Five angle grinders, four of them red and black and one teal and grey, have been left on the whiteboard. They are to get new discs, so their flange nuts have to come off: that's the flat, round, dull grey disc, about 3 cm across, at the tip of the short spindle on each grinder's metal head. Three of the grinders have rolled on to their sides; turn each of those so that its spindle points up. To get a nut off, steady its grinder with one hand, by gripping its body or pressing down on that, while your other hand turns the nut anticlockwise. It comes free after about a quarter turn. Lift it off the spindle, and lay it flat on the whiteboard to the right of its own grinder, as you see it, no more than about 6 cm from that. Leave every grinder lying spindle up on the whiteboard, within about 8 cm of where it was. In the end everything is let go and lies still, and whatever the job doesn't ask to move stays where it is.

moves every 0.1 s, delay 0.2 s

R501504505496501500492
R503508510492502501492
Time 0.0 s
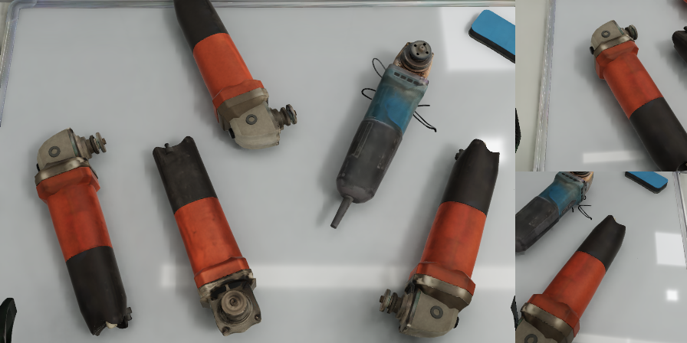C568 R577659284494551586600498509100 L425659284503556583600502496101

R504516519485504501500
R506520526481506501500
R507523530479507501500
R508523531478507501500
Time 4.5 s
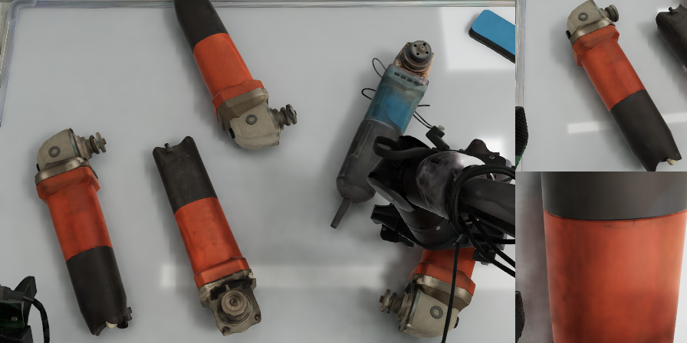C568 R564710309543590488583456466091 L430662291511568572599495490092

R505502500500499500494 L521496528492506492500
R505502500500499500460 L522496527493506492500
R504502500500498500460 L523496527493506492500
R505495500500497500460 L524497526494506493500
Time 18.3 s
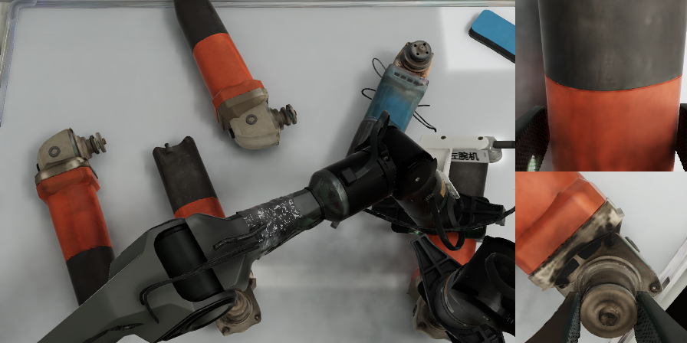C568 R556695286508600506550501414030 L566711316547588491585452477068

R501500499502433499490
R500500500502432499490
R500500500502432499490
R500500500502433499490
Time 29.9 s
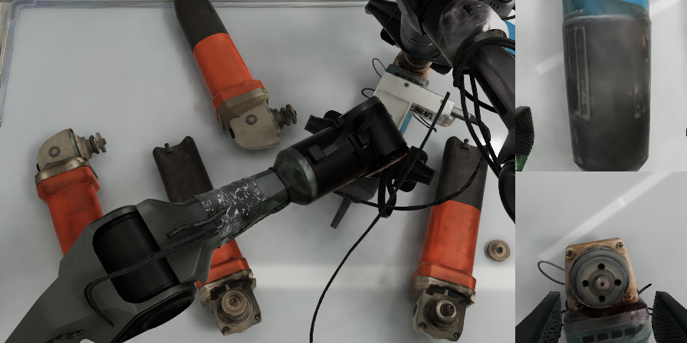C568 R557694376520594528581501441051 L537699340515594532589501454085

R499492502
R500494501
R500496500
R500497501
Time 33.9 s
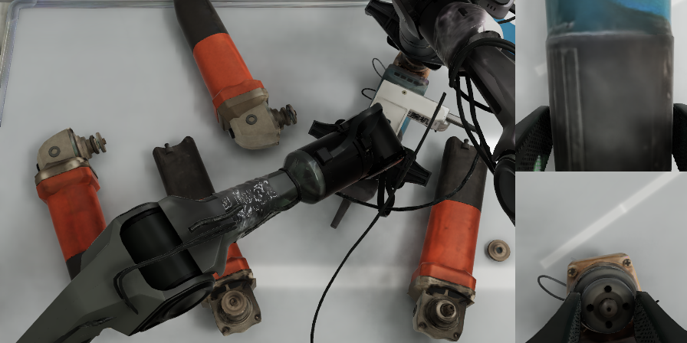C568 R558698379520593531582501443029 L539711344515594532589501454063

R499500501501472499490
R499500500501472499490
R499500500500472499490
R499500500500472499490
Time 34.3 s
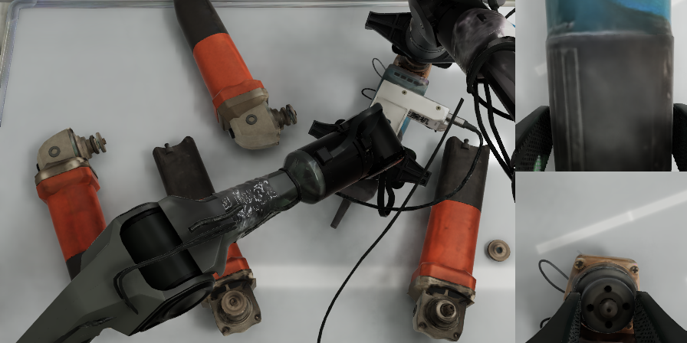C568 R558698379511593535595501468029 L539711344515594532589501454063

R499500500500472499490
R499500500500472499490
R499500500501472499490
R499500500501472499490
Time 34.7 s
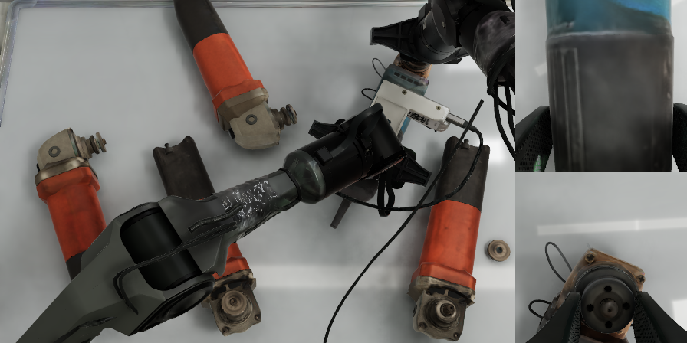C568 R557698379501593537600500496029 L539711344515594532589501454063

R499500500501471499490
R499500500501471499490
R499500500501472499490
R498500500500472499490
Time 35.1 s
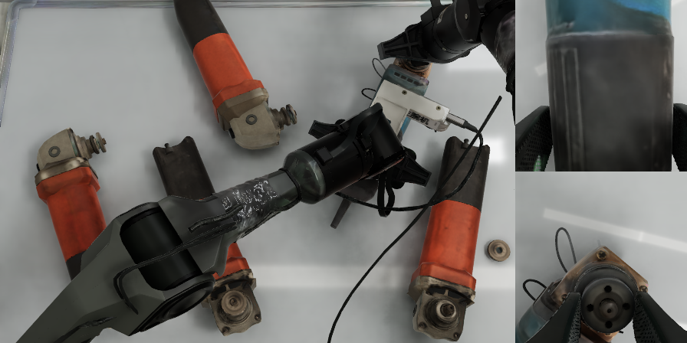C568 R557698380490593536597500526029 L539711344515594532589501454063

R498500500500472499490
R498500499500472499490
R499500499499473500490
R498500499499473500490
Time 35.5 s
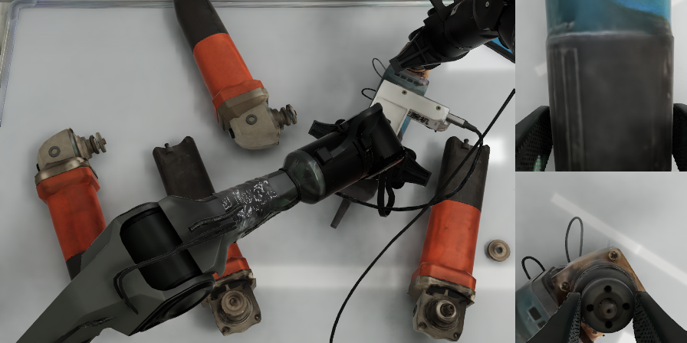C568 R557698380481593532584498554029 L539711344515594532589501454063

R498499499499474500490
R498498499499475500490
R498497498499475500490
R498496498500475500490
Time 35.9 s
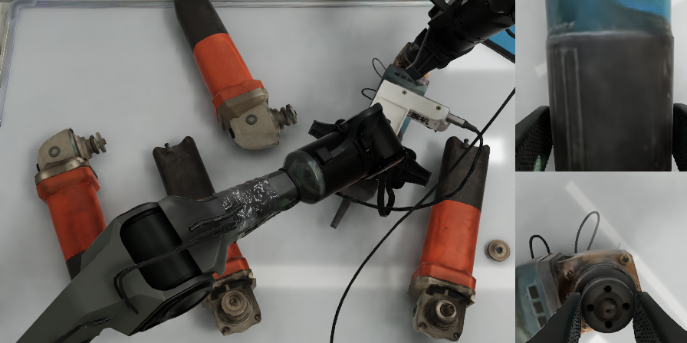C568 R557698380473593525565498576029 L539711344515594532589501454063

R498493498500482501490
R498490499500490501490
R498489499500497502490
R498488499
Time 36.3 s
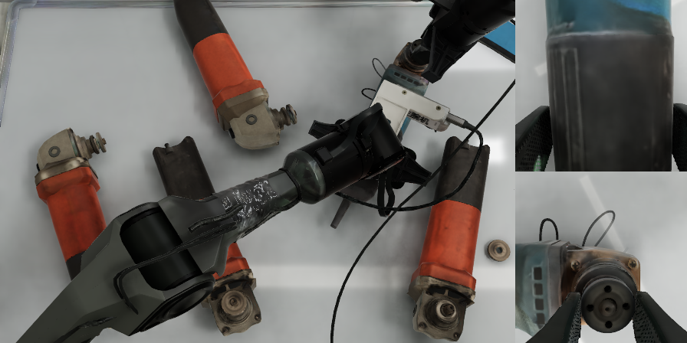C568 R557697380469593518546498589029 L539711344515594532589501454063

R498487499
R498484499
R498482499
R498482500
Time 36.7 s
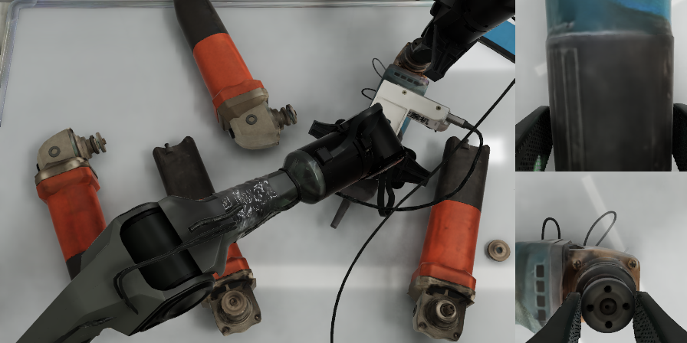C568 R557696380469593517545498589029 L539711344515594532589501454063

R498483501
R498485501
R498487501
R498488502
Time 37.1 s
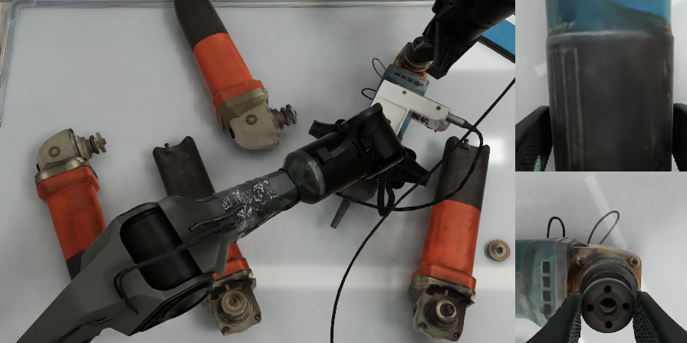C568 R557695379468593516544499590029 L539711344515594532589501454063

R498488502
R498488502
R498489501
R498493501
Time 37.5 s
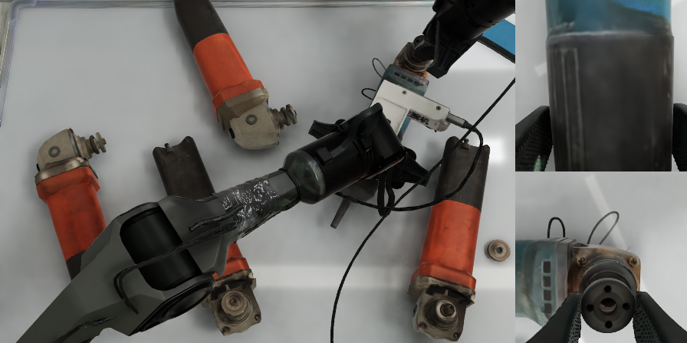C568 R557694379468593517544499590029 L539711344515594532589501454063

R498497500
hold
hold
hold
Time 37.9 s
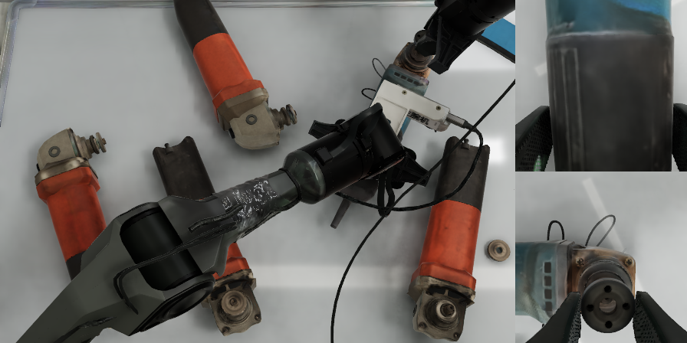C568 R557691380468593518545498590029 L539711344515594532589501454063

hold
hold
R504500498500502500490 L497489496499498499523
R508501495500505500490 L495477492498496499523
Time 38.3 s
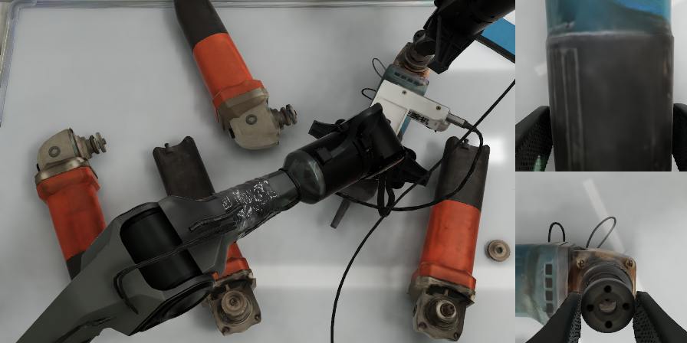C568 R556691380467593518545499589029 L539711344515594532589501454063

R512502492500508500490 L488468494497491497519
R515504491500510500490 L483467496495487496500
R515505492500510500490 L476475505494483495500
R515506493500510500490 L469483511493481495500
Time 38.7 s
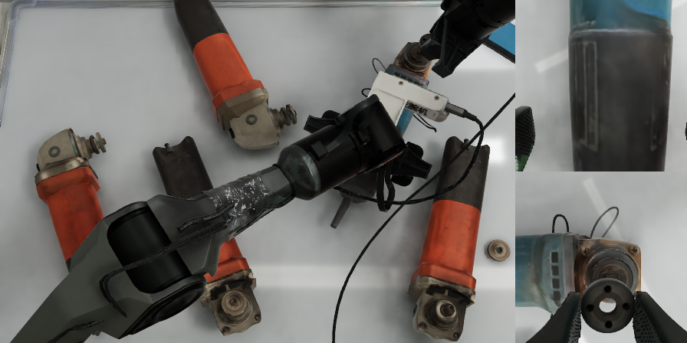C568 R559691377468593518549499587029 L537703343514594532591500459084

R512506495500508499490 L470491513494484497500
R510509495501508499490 L469493515494484497500
R510511495501508499490 L467494517494483496500
R510512495500508499490 L472494513494485496500
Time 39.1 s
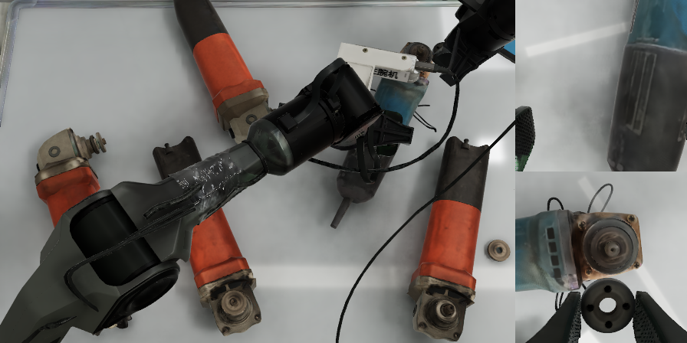C568 R563692374470593521557500582029 L527695348513595530597494478084

R510513496500508500490 L470494514494484496500
R510514495500508500490 L468494516494484496500
R509513495501507499490 L470495515495485496500
R509514495501508499490 L469496515495484495500
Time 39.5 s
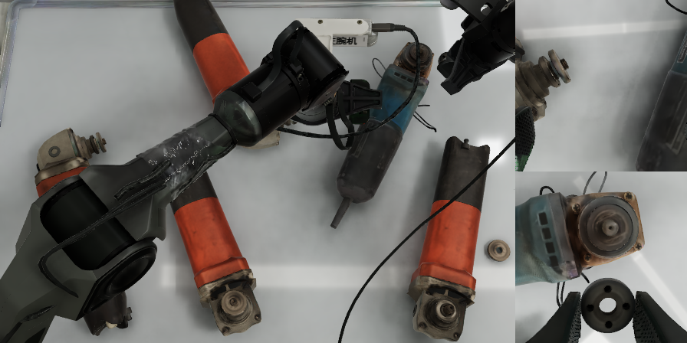C568 R566695372472593523564500577029 L517692354511595528599489495084

R509514496501508499490 L466495516495483495500
R508513496500508500490 L469496515495484495500
R507514496500508500490 L469496515495484495500
R507515496501508500490 L467496516496484494500
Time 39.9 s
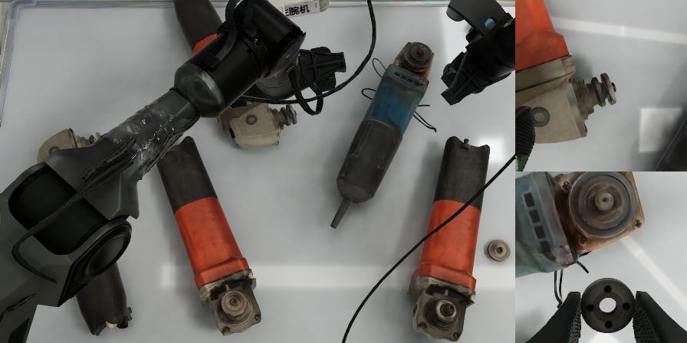C568 R568698370474593525570500571029 L506689360511596526598485514084

R506515497501508500490 L470496514497485494500
R505516497501508499490 L469495515497484494500
R503517498501508499490 L467495516497483493500
R502516498501508500490 L470496515497485494500
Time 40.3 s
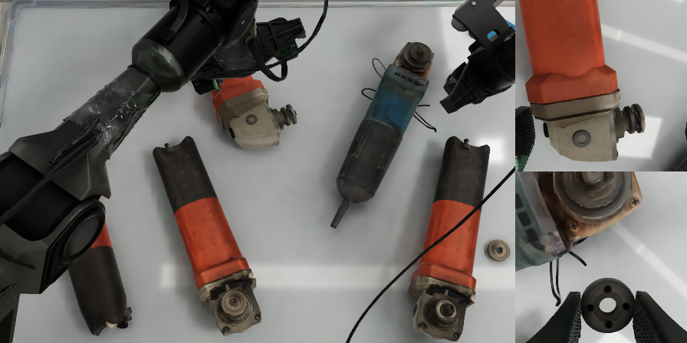C568 R570702368476593527576501565029 L494687366511596525593481532084

R501517498501508500490 L469496514498485493500
R500518498501508500490 L467496515498484493500
R500518498500507500490 L470496514498485493500
R498518498500506499490 L472496515499485493500
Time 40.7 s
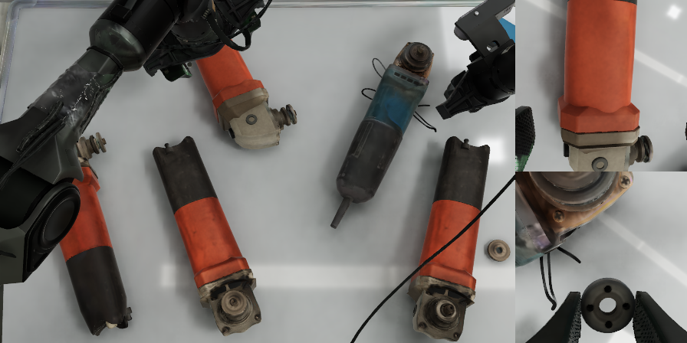C568 R571706368479593530582500558029 L483685371512596525584477548084

R497519498500506499490 L474497514499486494500
R497521497500505499490 L477495513500487494500
R498520497499504499490 L482495511500489494500
R499516497 L491497506500494496500
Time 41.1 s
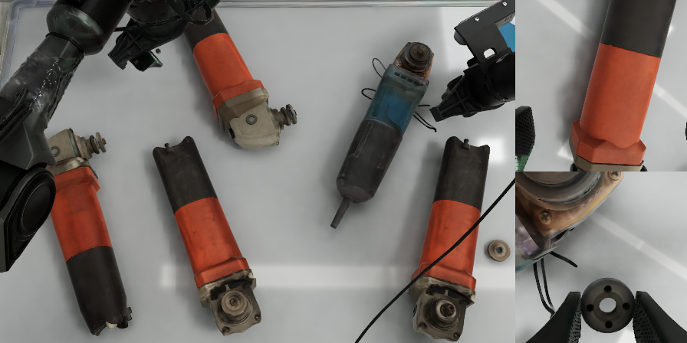C568 R571709367481593532586500551029 L472684376513596525574473562084

R498515498 L493497506500495496500
R499515498499501499490 L494497505500495497500
R499515498 L494498505500495497500
R498515497 L493499504500495497500
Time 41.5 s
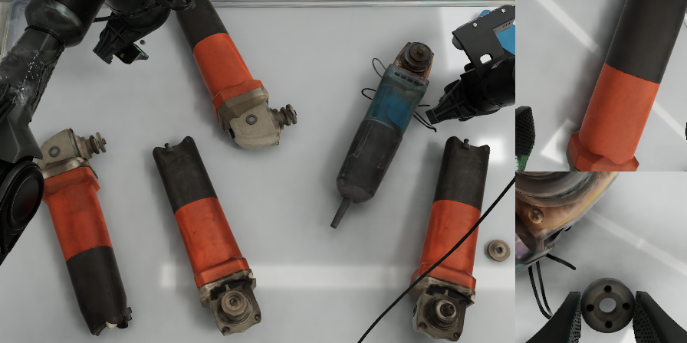C568 R571712367482593533588500548029 L467682379514595527567471568084

R498514497499501499490 L493500504500496497500
R498514497 L495500504500496497500
R498515498 L498500502500498497500
R498516498 L501500501
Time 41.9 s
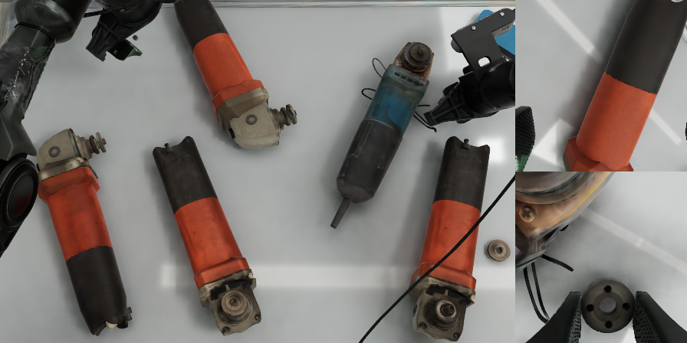C568 R571714367483593533589500547029 L464682380515595527564470571084

R498514497 L503501501
R498512497 L503501501
R498510497 L503500501
R498509497 L503500501
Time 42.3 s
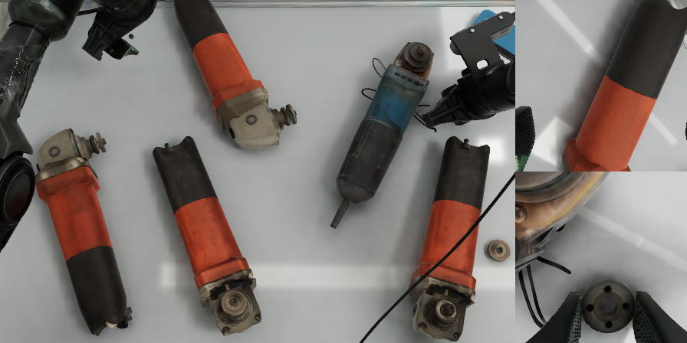C568 R571715367483593533589500545029 L463682380515595527562469572084

R498509497499499499515 L502501501
R498510497499499499515
R498508498499499499513
R499505498
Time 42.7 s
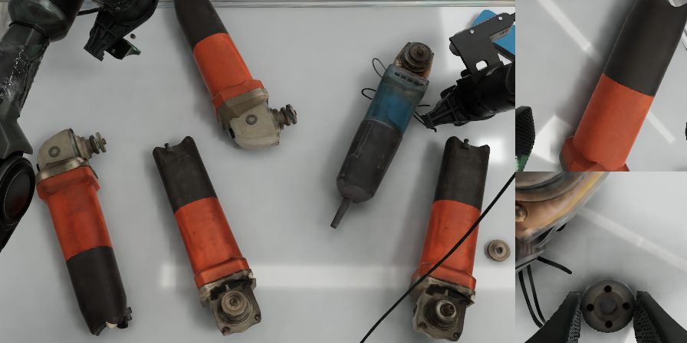C568 R571716367483593533589500545036 L464682380516595527562468572084

R500502499
hold
hold
hold
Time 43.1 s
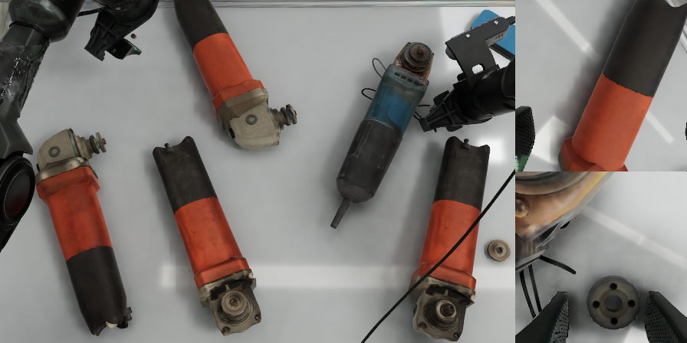C568 R570718367483593533589500546043 L464682380516595528561468572084

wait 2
R499488498499500502500
R498475497498500504500
R489457491495499508500
R481442488494500511500
R467440491493501513506
R454445495493502515506
R449458500493502514518
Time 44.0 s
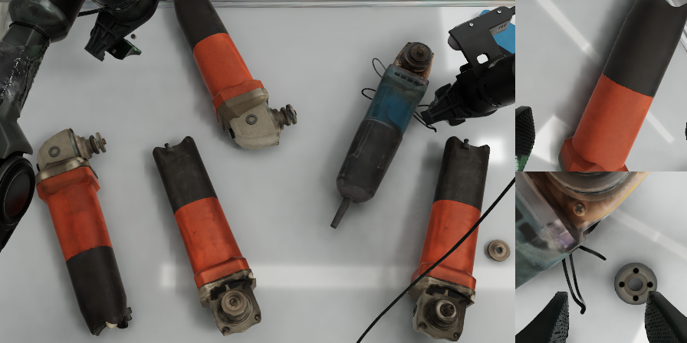C568 R567707364476593527588509547044 L464682380516595528561468572084

R449467502494501512515
R452473504495501511508
R466482503496501508500
R466489504495501508514
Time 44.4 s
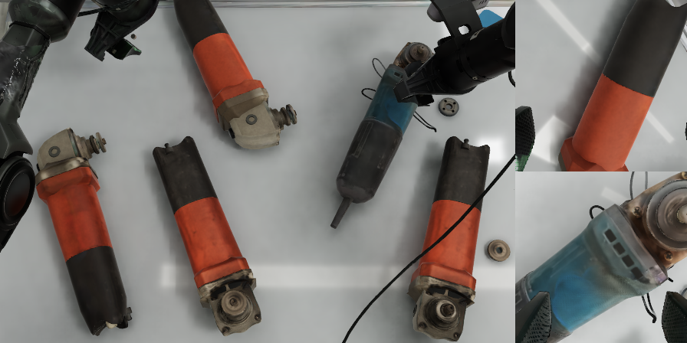C568 R552695364465591521587522545062 L464682380516595528561468572084

R462491506494501509514
R455491508494501510507
R465492505495501508500
R465495505495501509514
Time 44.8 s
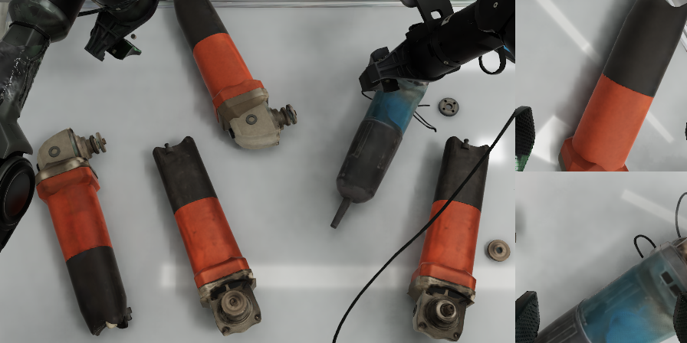C568 R541692366459589518585531543076 L464682380516595528561468572084

R462498507495501510514
R456500510494501511508
R465499506495501509500
R465500505495501509500
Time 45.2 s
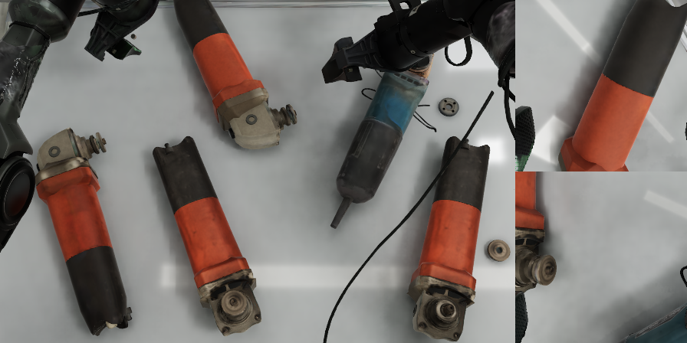C568 R530693369452586514583539540089 L464682380516595528561468572084

R463501507495501510500
R457502510494501511500
R466500506495500509500
R466500505495500509500
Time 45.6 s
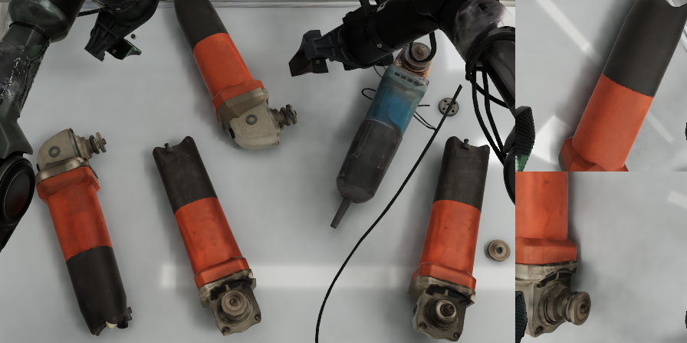C568 R519696372445583511580548536090 L464682380516595528561468572084

R467500505496500509500
R466500506496501510500
R469499504496500509500
R476497502497500507500
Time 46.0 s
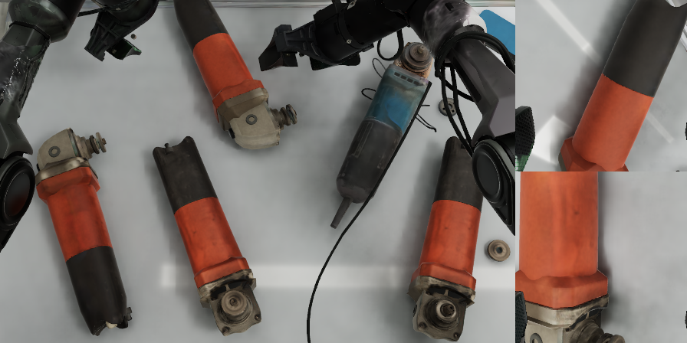C568 R508699375439578508576556533090 L464682380516595528561468572084

R481495502497500506500
R484494501498500506500
R485494501498500505500
R486494501498500505500
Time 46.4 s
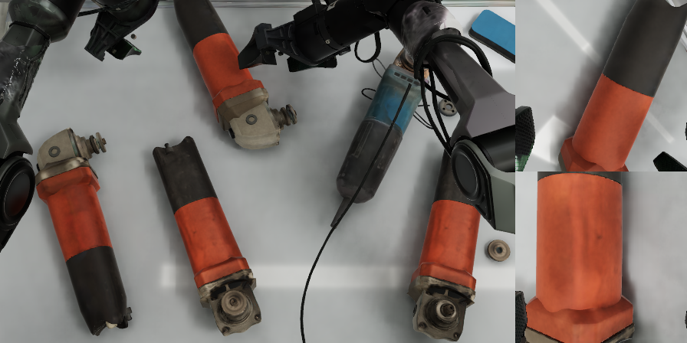C568 R501701376434575507573561531090 L464682380516595528561468572084

R487494501498500505500
R488494500498499505500
R488494500499499504500
R489493499499499504500
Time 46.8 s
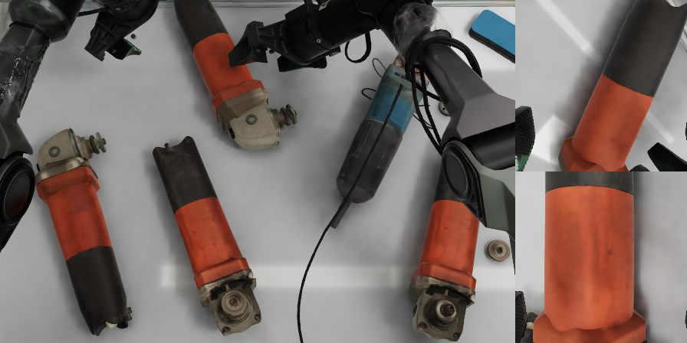C568 R498702377432573506571564529090 L464682380516595528561468572084

R492492498499499503500
R494492498
R496492499
R496491499
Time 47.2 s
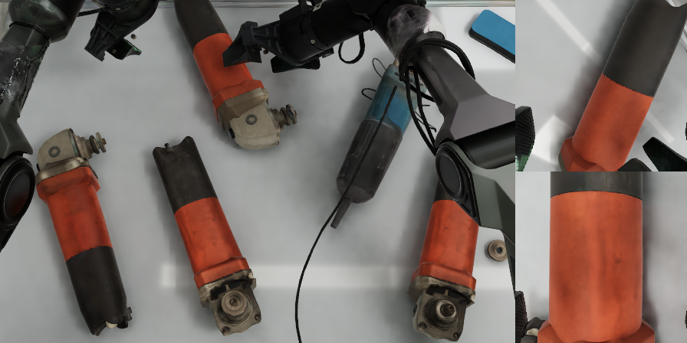C568 R496703377431572506570565529090 L464682380516595528561468572084

R496491498
R497493498
R498495499
R499496500
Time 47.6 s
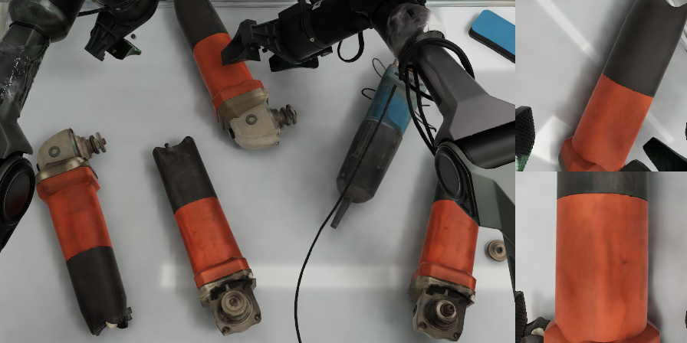C568 R495702377430571505569566528090 L464682380516595528561468572084

R500497501
hold
hold
hold
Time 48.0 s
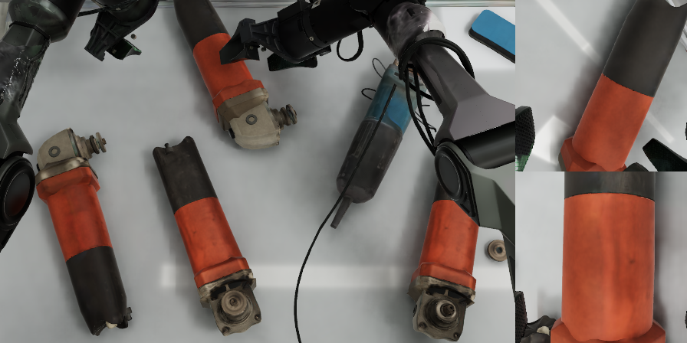C568 R495701377429571504569567529090 L464682380516595528561468572084

R493508500
R488514499
R484519499
R486518499
R489516502
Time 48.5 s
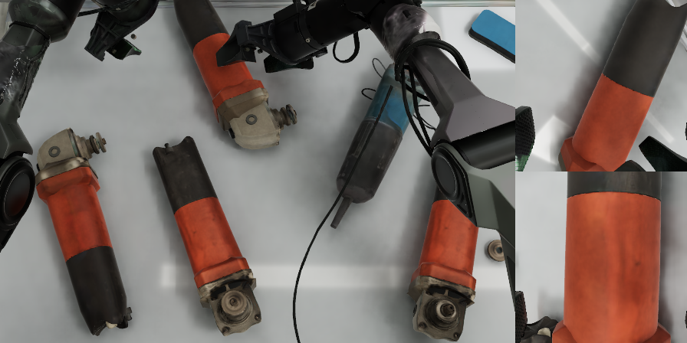C568 R493702376429571503568567529090 L464682380516595528561468572084

R491512504
R493510505
R493509505
R493509504
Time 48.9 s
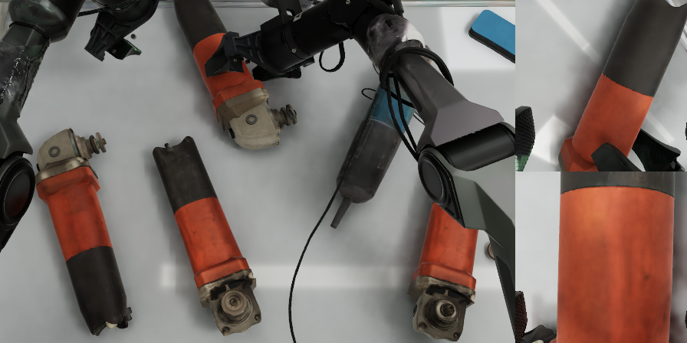C568 R489707375429571502568567529090 L464682380516595528561468572084

R495508504
R496509504
R496509504
R497508504500501499494
